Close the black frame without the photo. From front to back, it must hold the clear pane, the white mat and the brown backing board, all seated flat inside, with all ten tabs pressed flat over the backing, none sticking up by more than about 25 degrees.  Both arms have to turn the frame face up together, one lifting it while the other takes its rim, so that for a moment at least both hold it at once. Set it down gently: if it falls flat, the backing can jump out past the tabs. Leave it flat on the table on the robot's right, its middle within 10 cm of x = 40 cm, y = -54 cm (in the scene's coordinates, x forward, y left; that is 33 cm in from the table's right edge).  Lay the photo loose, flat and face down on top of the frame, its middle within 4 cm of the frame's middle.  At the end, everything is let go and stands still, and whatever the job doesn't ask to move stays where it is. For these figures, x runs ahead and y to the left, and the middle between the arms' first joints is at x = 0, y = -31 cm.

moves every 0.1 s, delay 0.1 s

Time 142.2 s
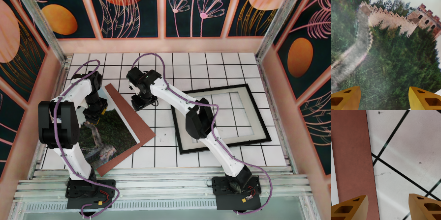C560 R472728382479597511580511558040 L423725365495599491528510596049

R478529498503503500500 L472501477505473499509
R480526500503502500500 L471501476505471499506
R485516504504501501500 L471501477506471499509
R489511505504501501500 L472502477505471499506
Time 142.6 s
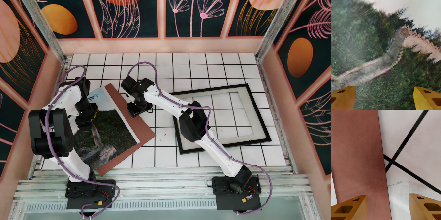C560 R469737378481598509582510557040 L414725357498600493501507600060

R491507507504501501500 L472502477505471500509
R492505507504500501500 L472503477505471500507
R493507506504500501500 L472503476505471500510
R493507505504500501500 L472503476505471499506
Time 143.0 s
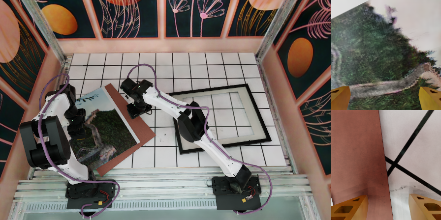C560 R468738379482598509582510556040 L405726349499600495472504596071

R493506505504500501500 L474505478504473499508
R495505504504500500500 L477508479504476499505
R495505504504500500500 L485507486503483500500
R495506504504500500500 L492512492503490500500
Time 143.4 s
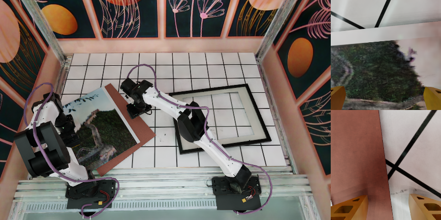C560 R468738379481598510582510556040 L397727343501600497449503586078

R495505503503500500500 L496516498503494500500
R496505503503499500500 L497519498503496500500
R496505503503499500500 L497519498502496500500
R496505503 L497514499502497500500
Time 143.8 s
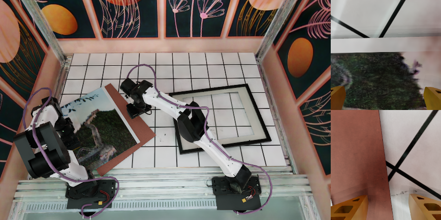C560 R467738380480597511582510556040 L397731342500600499447501585078

R497505501 L497514498501497500500
R499505501 L498515497
R499505500 L499515496499497499500
R500505500 L499514495499498498500
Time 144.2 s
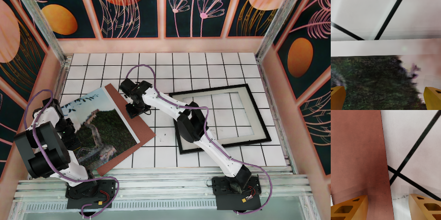C560 R466738380480597513582509557040 L397733343500600501446499584078

R501505499 L499514495
R501505499 L499514494
R501505499 L500515494
R501505499 L500513494
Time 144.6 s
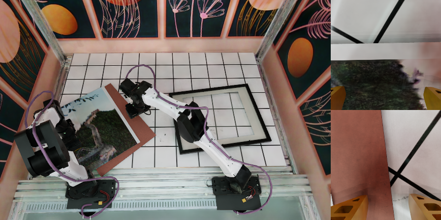C560 R466738380480597513582509557040 L397735343500600501446499584078

R501505499 L500511495
R501505499 L500509495
R501505499 L500508495
R501505499 L500508494
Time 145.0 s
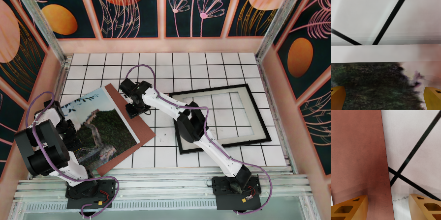C560 R466738380480597513582509557040 L396736343500600501446499584078

R501505499 L500508494
R501505499 L500507495
R501505499 L500504497
R501505499
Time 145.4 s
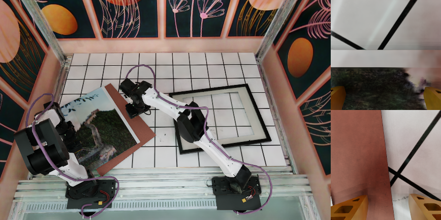C560 R466738380480597513582509557040 L396737342501600500444500583078

R501505499 L500502499
R501505499 L500501499
R496506493498499500500 L501503497498500500500
R491507488497498500500 L502504495
R484507481496497502500 L503505494497500499500
R478506475495496503500 L504506492496500499500
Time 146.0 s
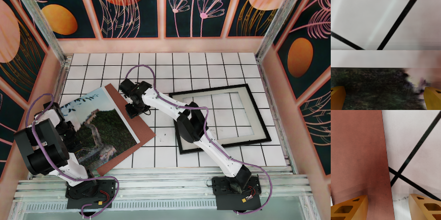C560 R465738380480597514582508557040 L396737342501600500444500583078

R473504470493495505500 L505507490495500498500
R470503467491495507500 L506508489494500498500
R474499472492496507500 L506508489494500498500
R471496472492495509500 L506508489494500498500
